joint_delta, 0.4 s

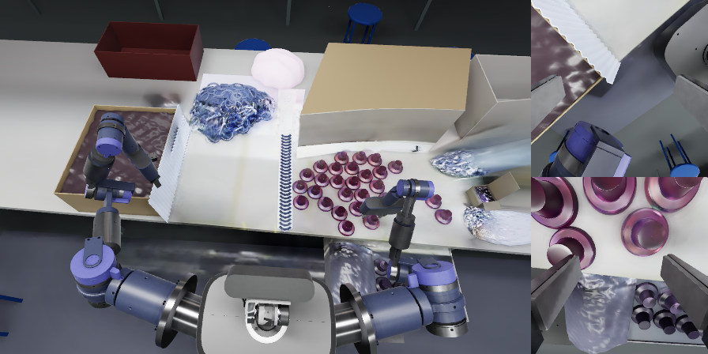R joints 117 -72 -70 -111 13 137 -5, 410 -435 122, 7 1 -100, 9 -100 -1, 64. L joints 19 53 -68 -110 -91 145 -37, 408 450 377, 2 1 -100, -67 -74 -1, 90. Camera -103 4 1314, 50 2 -87, 6 -100 1

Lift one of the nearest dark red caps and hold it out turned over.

R456450403454513422537499
